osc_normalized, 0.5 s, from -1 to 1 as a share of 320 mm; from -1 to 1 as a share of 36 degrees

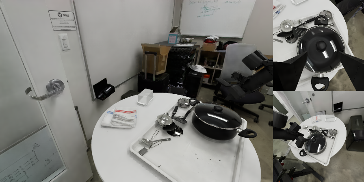R 493 -143 251, 50 -15 -85, -28 -96 0, 71. Camera 438 609 588, 61 -64 -47, -72 -69 0

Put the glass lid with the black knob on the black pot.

[0.006, -0.002, -0.006, -0.001, -0.010, 0.002, -0.63]
